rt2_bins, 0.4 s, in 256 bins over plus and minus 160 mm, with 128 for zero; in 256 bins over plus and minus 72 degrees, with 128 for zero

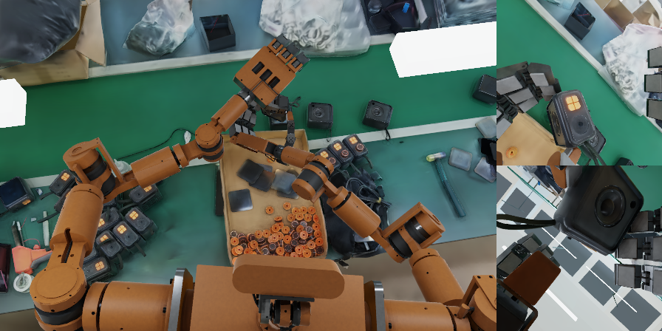R 643 -5 192, 84 -46 28, -38 -87 -31, 65, tips -128 -42 141, -181 -131 127, -144 -150 129, -116 -173 118. L 644 7 287, 5 15 -99, 98 17 8, 115, tips -134 41 141, -208 171 111, -182 200 110, -154 225 99. Camera -46 55 1355, 39 2 -92, 6 -100 1

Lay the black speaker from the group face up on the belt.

0 128 128 128 128 128 128 112 128 128 128 128 128 128 128 128 128 128 128 128 129 129 130 128 128 128 15 128 128 128 128 128 128 128 128 128 128 128 128
